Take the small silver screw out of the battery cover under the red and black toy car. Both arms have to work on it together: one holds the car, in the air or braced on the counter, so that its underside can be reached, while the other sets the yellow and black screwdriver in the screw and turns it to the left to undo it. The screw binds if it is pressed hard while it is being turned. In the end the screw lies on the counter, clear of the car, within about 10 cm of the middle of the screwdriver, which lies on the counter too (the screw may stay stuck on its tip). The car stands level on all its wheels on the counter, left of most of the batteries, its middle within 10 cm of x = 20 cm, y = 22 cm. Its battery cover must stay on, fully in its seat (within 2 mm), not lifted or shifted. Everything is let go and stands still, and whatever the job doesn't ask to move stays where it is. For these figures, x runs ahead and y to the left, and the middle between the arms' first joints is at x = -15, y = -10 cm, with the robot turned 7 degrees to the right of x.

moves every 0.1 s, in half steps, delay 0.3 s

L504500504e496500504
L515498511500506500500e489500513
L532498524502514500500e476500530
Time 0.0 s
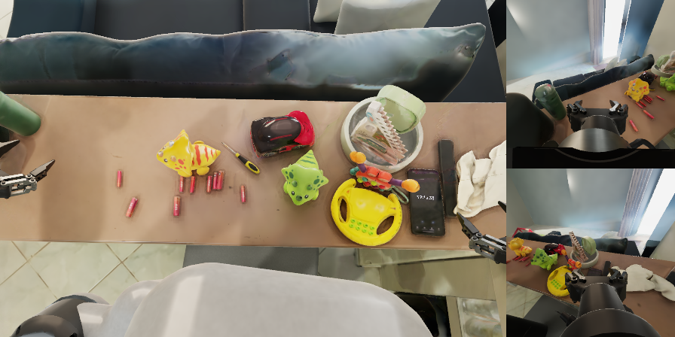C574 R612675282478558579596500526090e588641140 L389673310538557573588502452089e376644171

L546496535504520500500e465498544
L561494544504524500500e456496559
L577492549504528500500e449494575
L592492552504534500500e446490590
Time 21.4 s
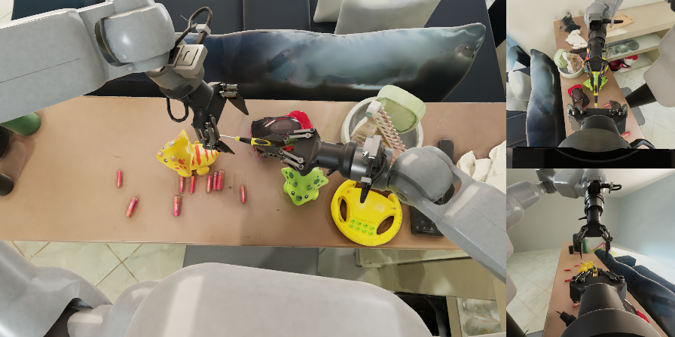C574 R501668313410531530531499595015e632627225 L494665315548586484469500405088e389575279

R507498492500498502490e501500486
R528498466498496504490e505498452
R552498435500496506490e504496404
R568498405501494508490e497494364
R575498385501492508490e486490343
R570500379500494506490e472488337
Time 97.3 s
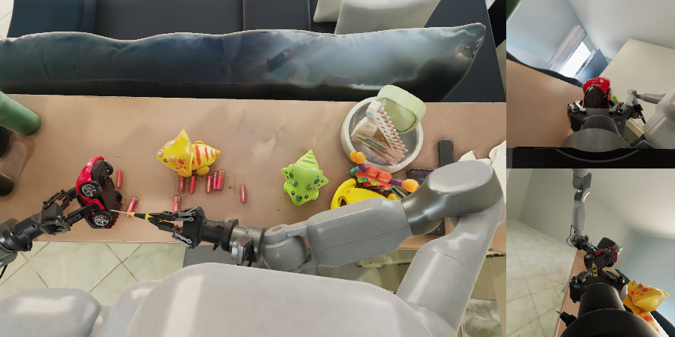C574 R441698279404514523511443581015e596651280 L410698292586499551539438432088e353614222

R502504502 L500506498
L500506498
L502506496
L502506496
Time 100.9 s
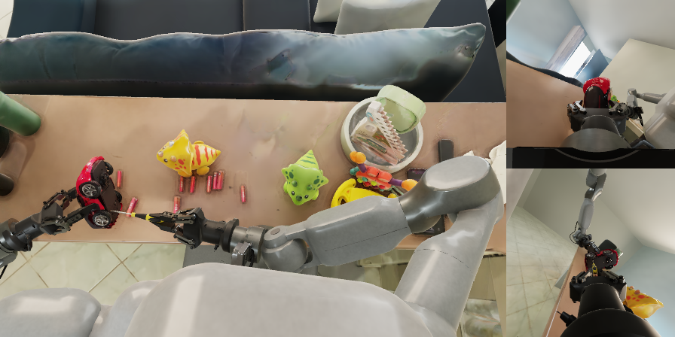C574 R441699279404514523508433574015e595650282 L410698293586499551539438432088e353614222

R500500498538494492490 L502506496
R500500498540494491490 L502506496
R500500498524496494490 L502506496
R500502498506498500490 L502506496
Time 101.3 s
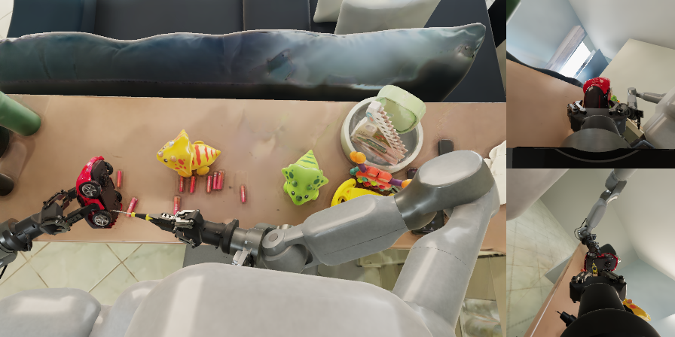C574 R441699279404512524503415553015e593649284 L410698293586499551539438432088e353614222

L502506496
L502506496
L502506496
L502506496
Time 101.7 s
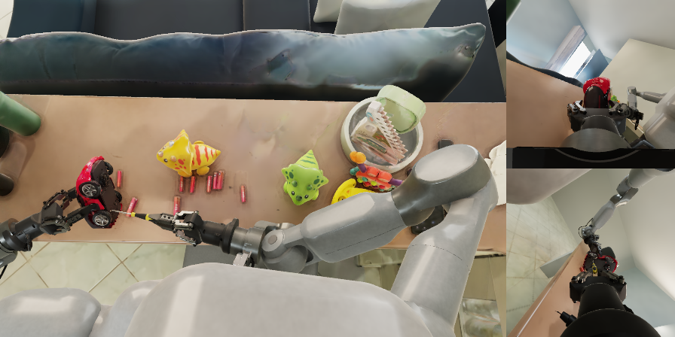C574 R441699279404511524500409541015e591647286 L410698293586499551539438432088e353614222

L502506496
L502506496
R500500496518498497490 L502506496
R500500496534496492490 L502506496
R500500496538494492490 L502506496
R500500496540494491490 L502506496
R500500496540494491490 L502506496
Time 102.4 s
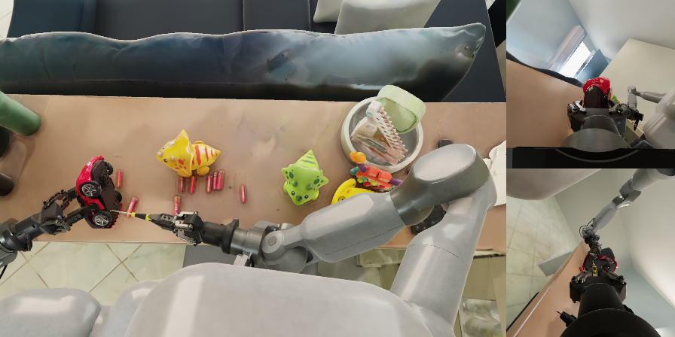C574 R441699279404511525498406534015e590647287 L410698293586499551539438432088e353614222

R500502496540494491490 L502506496
R500502498524496494490 L502506496
R500502498506498498490e500500500 L502506496
Re506504496 L502506496
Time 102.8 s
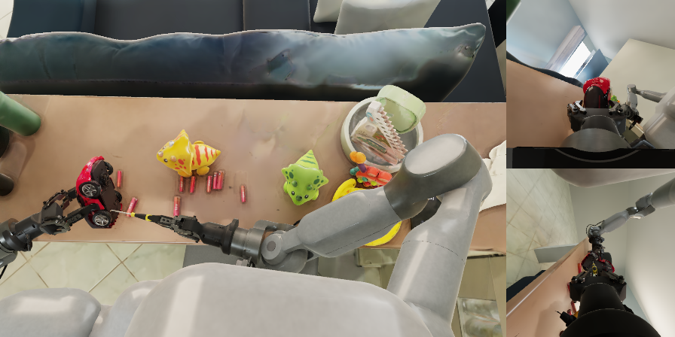C574 R441699279404509525492401506015e586643290 L410698293586499551539438432088e353614222

L502506496
L502506496
L502506496
L502506496
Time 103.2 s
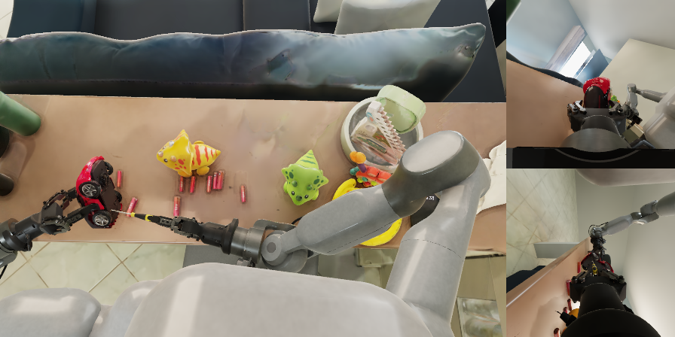C574 R441699279403509524490400499015e585642291 L410698293586499551539438432088e353614222

L502506496
R500502498518498497490 L502506496
R500502496534496492490 L502506496
R500502496539494489490 L502506496
R500500498539494489490e494492504 L502506496
R500502498540494491490e531524480 L502506496
R502500504538498494490 L502506496
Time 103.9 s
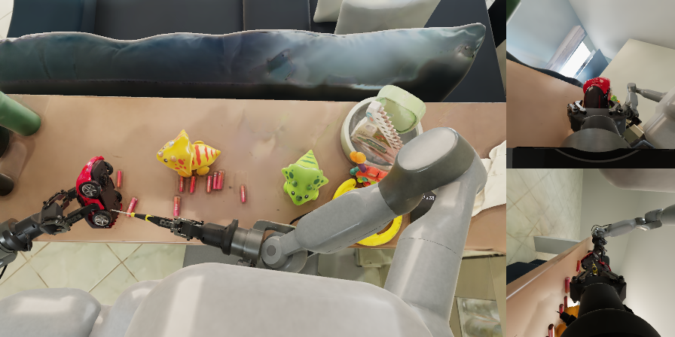C574 R441699278403509524487402484015e583641292 L410698293586499551539438432088e353614222

R502498506520500497490 L502506496
R502498506 L502506496
R502500504e510506493 L502506496
R502502502 L502506496
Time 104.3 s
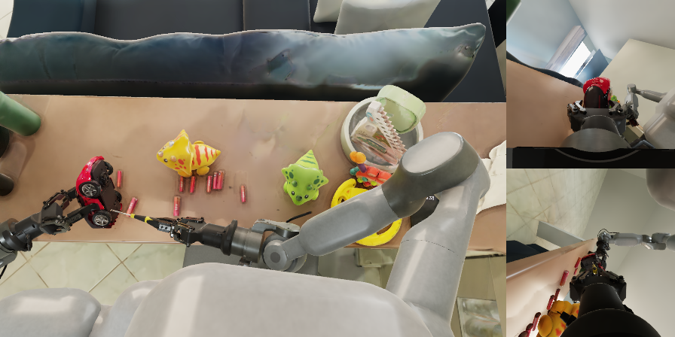C574 R441699278403508523483411459015e585643290 L410698293586499551539438433088e353614222

R504502502 L502506496
L502506496
L502506496
L502506496
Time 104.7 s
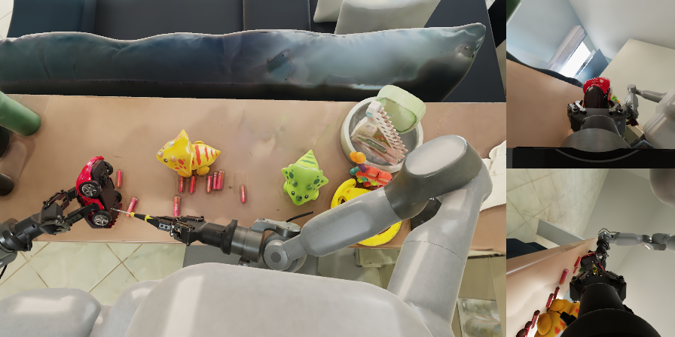C574 R441699278403508523483411458015e587644289 L410698293586499551539438433088e353614222

L502506496
L502506496
R504500498 L502506496
R508500497 L502506496
R510500497e532520474 L502506496
R510498499e540528467 L502506496
R512496507 L502506496
R510496503 L502506496
R504496500459504513490e543548449 L502506496
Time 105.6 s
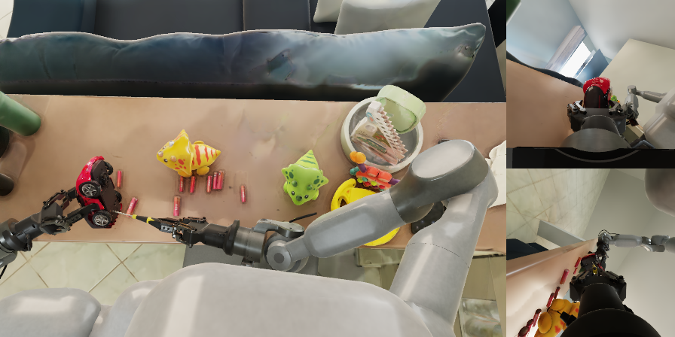C574 R442699277403509522483411457015e590646287 L410698293586499551539438433088e353614222

R502498500415508523490e554574428 L502506496
R507498514400514528490 L502506496
R505498512400512530490 L502506496
R503498510400512530490 L502506496
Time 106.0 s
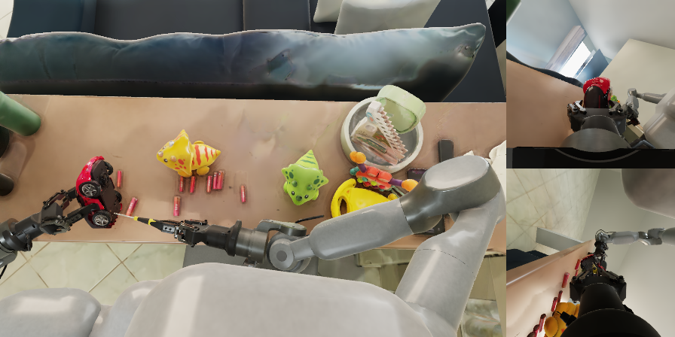C574 R443699276403508521487404477015e596651280 L410698293586499551539438432088e353614222

R503500508400510528490 L502506496
R502500506402510528490 L502506496
R503500508402510528490 L502506496
R502502502400508528490 L502506496
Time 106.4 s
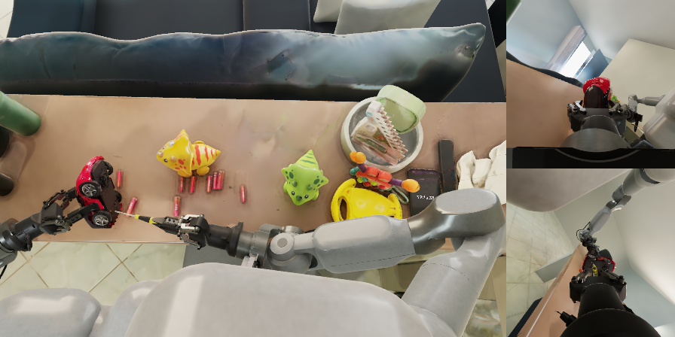C574 R444698277403505523508413550015e603662269 L410698293586499551539438433088e353614222

R500500502402508528490 L502506496
R500498502402510528490 L502506496
R500498502402508528490 L502506496
R500496500400508528490 L502506496
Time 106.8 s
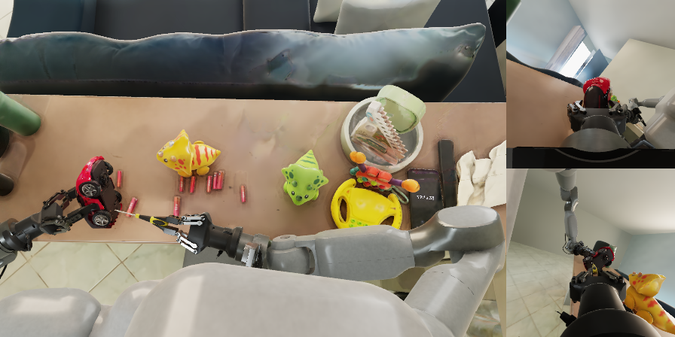C574 R444699278404503526524472593015e605668262 L410698293586499551539438432088e353614222

R500496502402508528490 L502506496
R500494500402508530490 L502506496
R500498502402510528490 L502506496
R502496502440496508490 L502506496
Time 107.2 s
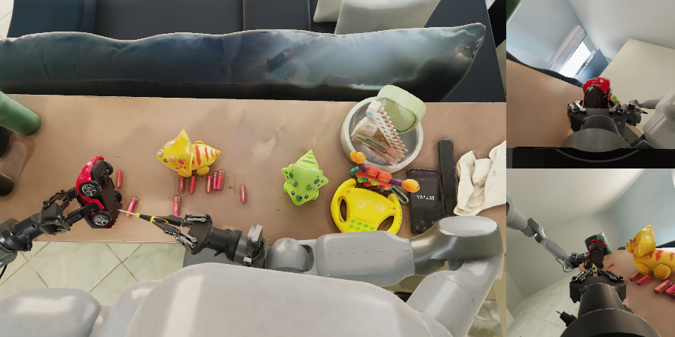C574 R444699278405505530527555579015e606672257 L410698293586499551539438432088e353614222

R502496500479478489490e514456529 L502506496
R505490516499486490490e510460531 L502506496
R503488518 L502506496
L502506496
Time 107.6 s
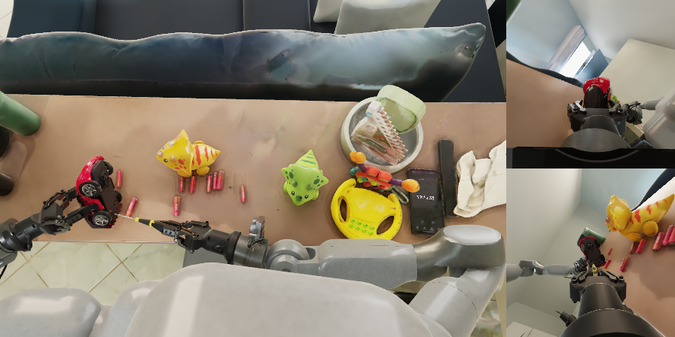C574 R444700276404511525521586546015e607673255 L410698293586499551539438432088e353614222

L502506496
L502506496
L502506496
L502506496
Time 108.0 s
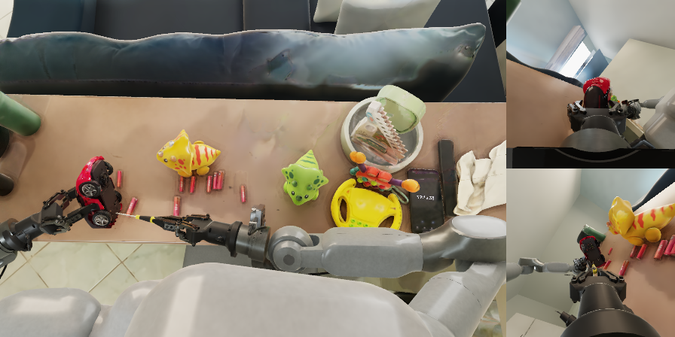C574 R444699278403513521522585548015e608668258 L410698293586499551539438432088e353614222

L502506496
R496500500 L502506496
R492500503498498498490 L502506496
R490498505498498496490 L502506496
R491496509 L502506496
R492494505 L502506496
R492498503 L502506496
R492500503 L502506496
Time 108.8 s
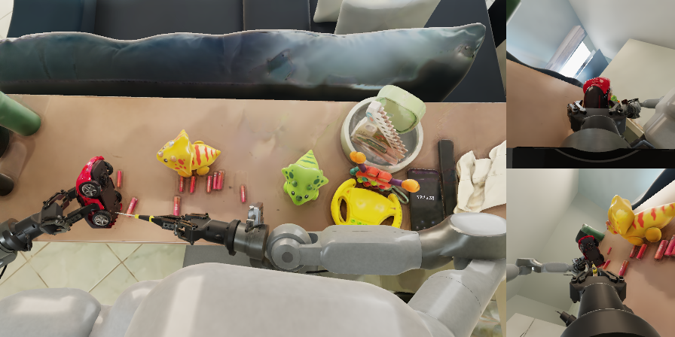C574 R443699279403515521523585546015e607668259 L410698293586499551539438432088e353614222

R496500502 L502506496
L502506496
L502506496
L502506496
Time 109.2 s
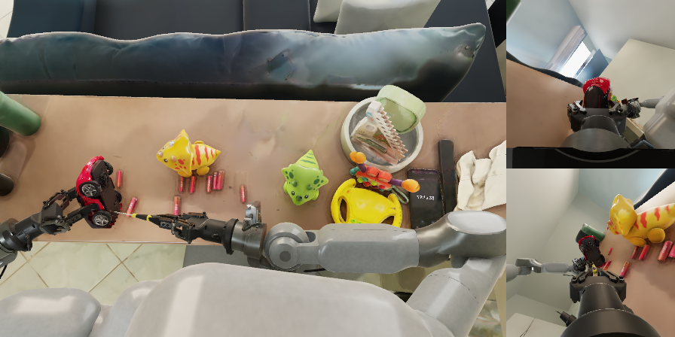C574 R442699279403515521523585547015e606668260 L410698293586499551539438432088e353614222

L502506496
L502506496
L502506496
L502506496
R498500502 L502506496
R496500502 L502506496
R496500500 L502506496
R496500500 L502506496
L502506496
L502506496
L502506496
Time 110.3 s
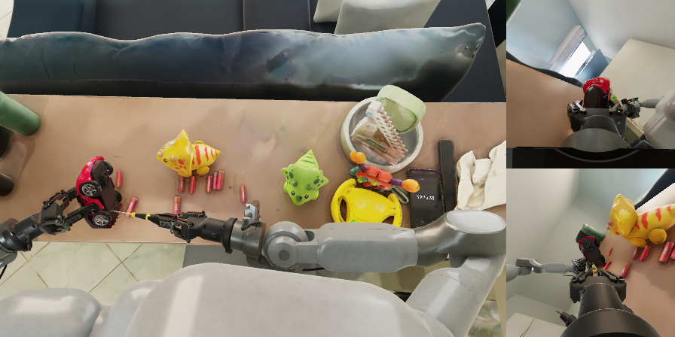C574 R442698279403515520523585547015e605669261 L410698293586499551539438432088e353614222

L502506496
L502506496
L502506496
L502506496
L502506496
L502506496
R498500500 L502506496
R498500498508498497490 L502506496
R498502498514498497490 L502506496
R498500498516496497490 L502506496
R500500498518496497490 L502506496
R500500498518496497490 L502506496
R500500498518498497490 L502506496
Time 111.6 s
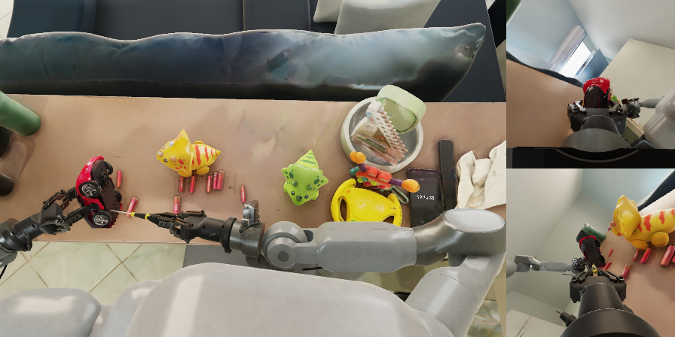C574 R441699280403515521524582552015e605668261 L410698293586499551539438433088e353614222

R500500498518498497490 L502506496
R498500496516496497490 L502506496
R498498496516496497490 L502506496
R500498496518496497490 L502506496
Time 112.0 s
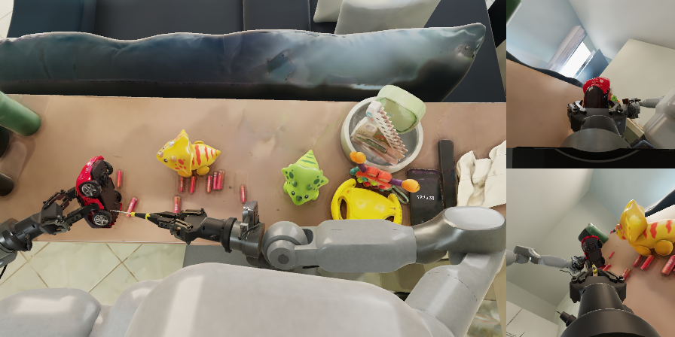C574 R441699280403515521525573564015e605667262 L410698293586499551539438433088e353614222

R500498496518496497490 L502506496
R500498496518496497490 L502506496
R498498496518496497490 L502506496
R498498496518496497490 L502506496
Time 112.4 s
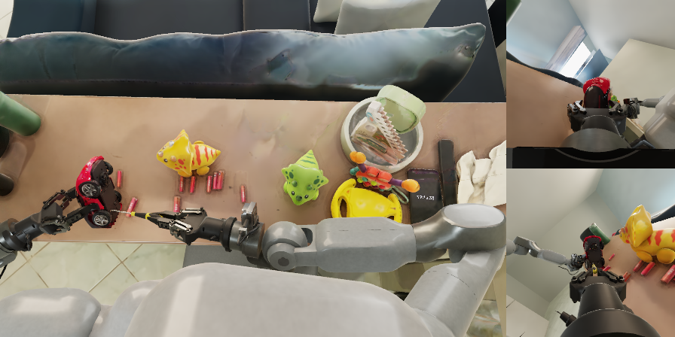C574 R441699280403515521525566571015e604667263 L410698293586499551539438433088e353614222

R500496498510498499490 L502506496
R500496498 L502506496
R500496496 L502506496
R500498496 L502506496
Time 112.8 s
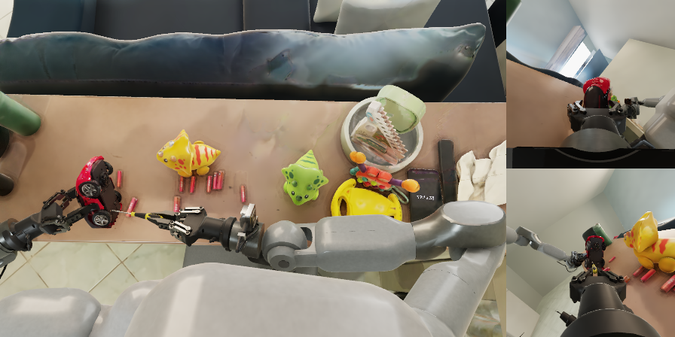C574 R441699280403515521525556579015e604666265 L410698293586499551539438433088e353614222

R500498496 L502506496
R500498496 L502506496
R500498496 L502506496
L502506496
L502506496
L502506496
R504498498 L502506496
R506496498 L502506496
R506498500 L502506496
R504504506 L502506496
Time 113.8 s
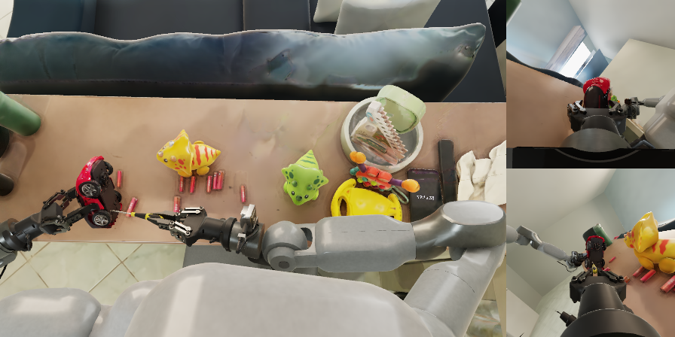C574 R441699279403514521525556579015e604666265 L410698293586499551539438433088e353614222

R502504506 L502506496
R500502506 L502506496
R500502506 L502506496
R500502504 L502506496
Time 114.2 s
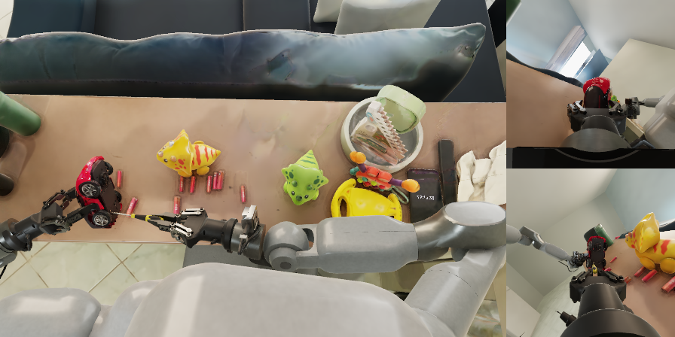C574 R442698279403514520524556579015e605665264 L410698293586499551539438432088e353614222

L502506496
L502506496
L502506496
L502506496
L502506496
L502506496
R498500502 L502506496
L502506496
R498500502 L502506496
R498500502 L502506496
L502506496
L502506496
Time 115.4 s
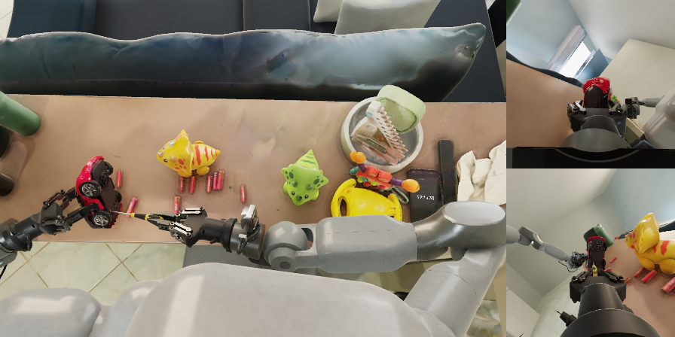C574 R441698279403514520525556579015e605665265 L410698293586499551539438432088e353614222

L502506496
L502506496
L502506496
L502506496
L502506496
L502506496
R498500500508498499490 L502506496
R498502498514498497490 L502506496
R498502498516498497490 L502506496
R500500496516498497490 L502506496
R500500496518496497490 L502506496
R500500496518496497490 L502506496
R500500496516496497490 L502506496
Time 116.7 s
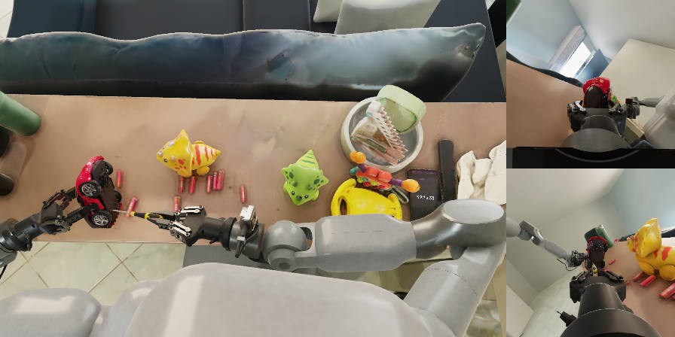C574 R441698280403514521525548584015e604665265 L410698293586499551539438433088e353614222

R500500496516496497490 L502506496
R500502496516496497490 L502506496
R500502494516496497490 L502506496
R500502494518496497490 L502506496
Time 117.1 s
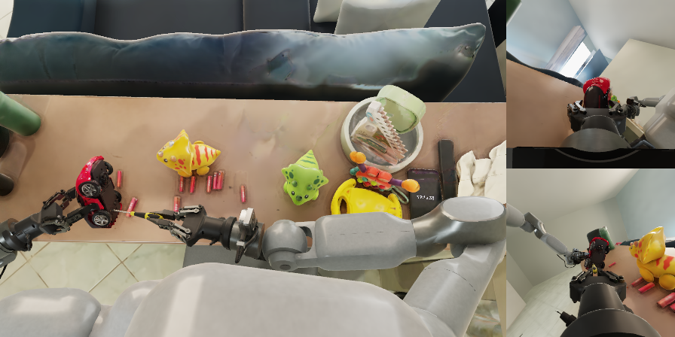C574 R441698280403514520524536590015e604664266 L410698293586499551539438433088e353614222

R500502494518496497490 L502506496
R500502496516496497490 L502506496
R500500496516496497490 L502506496
R500500496510498497490 L502506496
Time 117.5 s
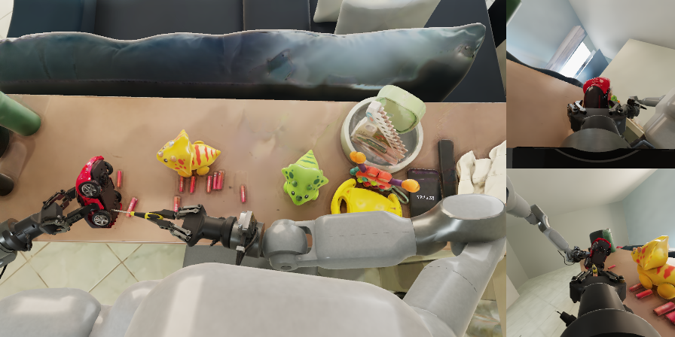C574 R441698280403513520523524594015e604663267 L410698293586499551539438433088e353614222

R500502496 L502506496
R500500494 L502506496
R500500494 L502506496
R500502494 L502506496
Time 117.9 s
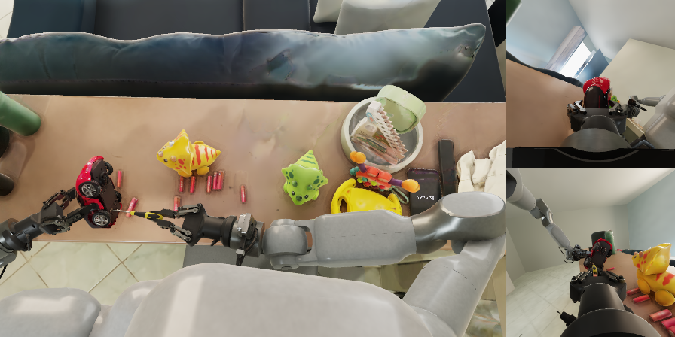C574 R441698280403513520522516596015e603662268 L410698293586499551539438433088e353614222

R500502494 L502506496
R500500494 L502506496
R500500496 L502506496
R500500496 L502506496
R500500496 L502506496
L502506496
L502506496
R502500498 L502506496
R506500498 L502506496
R506500498 L502506496
L502506498
R501500508 L502506498
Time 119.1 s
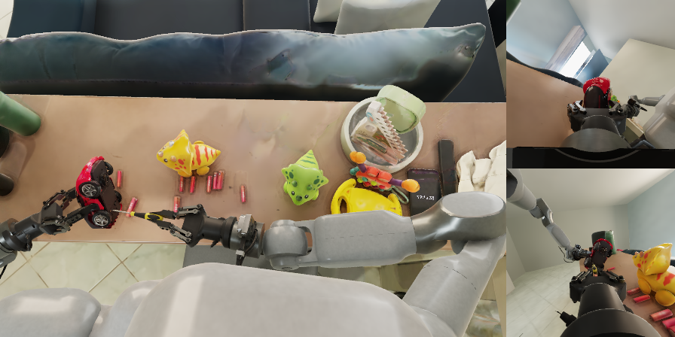C574 R441698279403513520522516596015e603662268 L410698292586499551539438432088e353614222

R501500508 L502506498
R501500508 L502506498
R501500508 L502506498
R500500506 L500506498
R500500504 L500506498
L500506498
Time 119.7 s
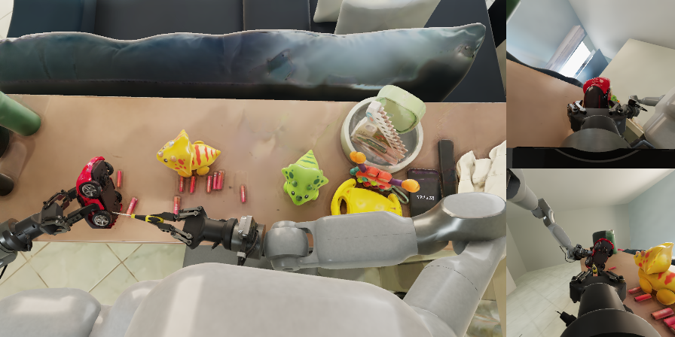C574 R441698278403513519521516596015e604662268 L410698292586499551539438432088e353614222

L500506498
L500506498
L500506498
L500506498
R498500500 L500506498
R496500500 L500506498
L500506498
R498502498 L500506498
L500506498
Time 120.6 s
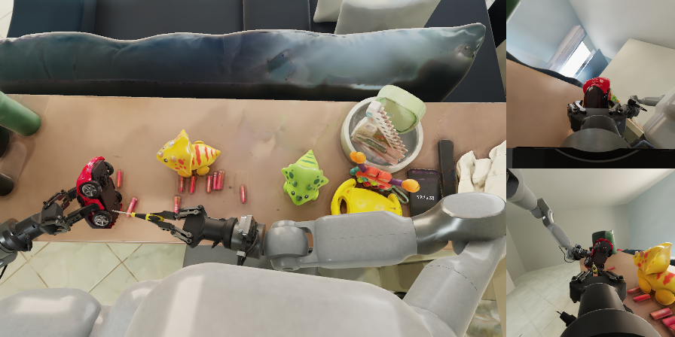C574 R441698279403513520521516596015e604662268 L410698292586499551539438432088e353615222

L500506498
L500506498
L500506498
L502506498
L502506498
L500506498
L500506498
R498500496508498499490 L500506498
R498500496516498497490 L500506498
R498500496518496497490 L502506498
R498500494520496495490 L502506496
R500500496512496497490 L502506496
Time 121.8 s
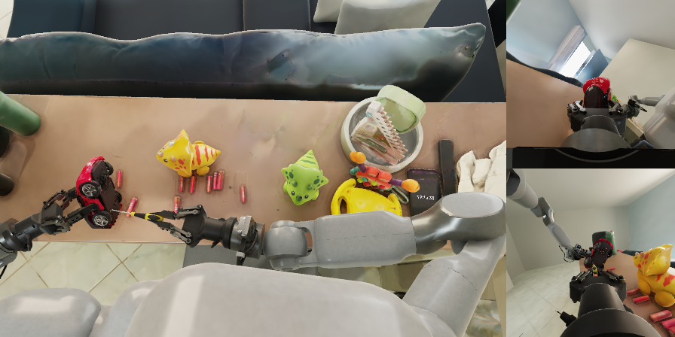C574 R441698279403513520521512597015e603662268 L410698292586499551539438432088e353615222

R500500494 L502506498
R500500494 L502506498
R500500494 L502506496
R500500494 L502506496
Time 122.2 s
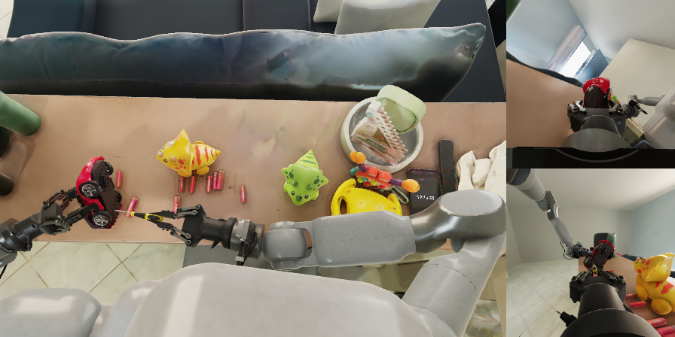C574 R441698279403513520520501598015e603662269 L410698292586499551539438432088e353615222

R500500494 L502506496
R500500496 L502506496
R500500496 L502506496
R500498494508498497490 L502506498
R498498494516496497490 L502506498
R498498494520496497490 L502506496
R500500496520496497490 L502506496
R500500498512498497490 L502506496
